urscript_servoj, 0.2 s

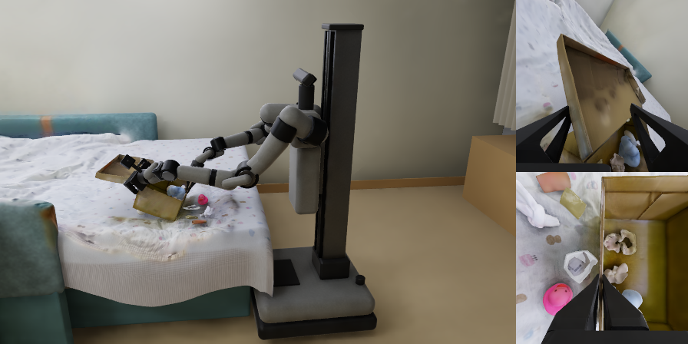R joints 2 64 -10 -132 -7 23 -49, 501 -176 292, 40 45 -80, 92 -14 38, 5. L joints -24 -16 -3 -71 20 41 -26, 715 -94 402, 60 -76 -24, -55 -61 57, 89. Torso joints 292. Base. Camera 439 1676 1047, -12 -93 -34, -99 13 0
servoj([0.0348, 1.1155, -0.1738, -2.3079, -0.1151, 0.4047, -0.8605]) # right
rq_move(241) # right
servoj([-0.4236, -0.2718, -0.0605, -1.2474, 0.3498, 0.7118, -0.4489]) # left
rq_move(3) # left
set_torso([0.292])
set_base([0.000, 0.000, 0.0000])

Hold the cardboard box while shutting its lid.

servoj([0.0343, 1.1158, -0.1741, -2.3077, -0.1150, 0.4047, -0.8597]) # right
rq_move(255) # right
servoj([-0.4257, -0.1889, -0.1535, -1.3935, 0.3233, 0.7092, -0.4797]) # left
set_base([0.000, 0.000, -0.0001])
